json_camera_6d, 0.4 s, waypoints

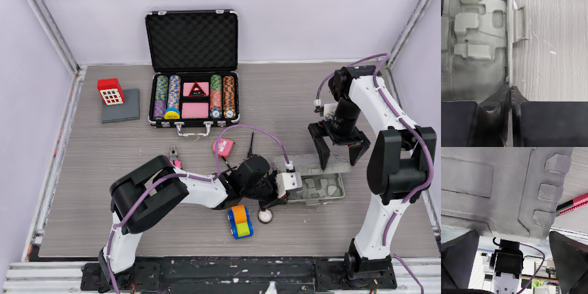R 314 41 935, -4 71 71, 98 -12 18, 79. L 185 150 990, 87 20 45, 7 86 -51, 5. Camera 971, -2 -49 -87
{"right": {"position": [0.314, 0.041, 0.935], "rotation": [-0.212, -0.699, 0.683, 0.976, -0.120, 0.180], "gripper": 0.079}, "left": {"position": [0.185, 0.150, 0.990], "rotation": [0.483, -0.475, -0.736, 0.069, 0.858, -0.509], "gripper": 0.005}}

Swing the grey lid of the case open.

{"right": {"position": [0.311, 0.052, 0.931], "rotation": [-0.205, -0.696, 0.689, 0.977, -0.101, 0.188], "gripper": 0.066}, "left": {"position": [0.184, 0.160, 0.988], "rotation": [0.493, -0.466, -0.734, 0.072, 0.863, -0.499], "gripper": 0.000}}
